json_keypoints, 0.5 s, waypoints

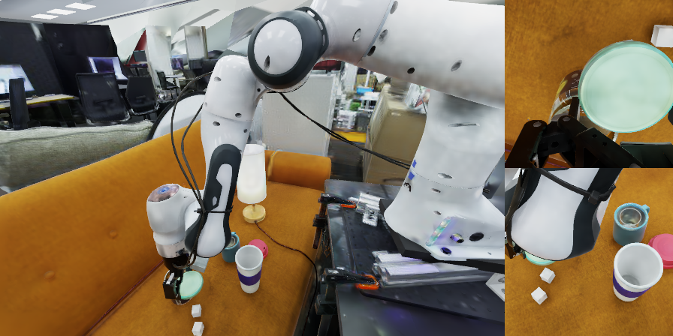R 603 120 125, 4 4 -100, -16 99 4, 85. Camera 279 424 732, 24 -85 -48, -97 -25 -4
{"arm": {"points": [598.5, 115.2, 245.0, 611.6, 68.5, 123.3, 594.7, 172.4, 127.2]}}

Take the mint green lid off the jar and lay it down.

{"arm": {"points": [477.1, 151.2, 182.8, 490.4, 109.2, 62.4, 471.2, 197.4, 63.4]}}
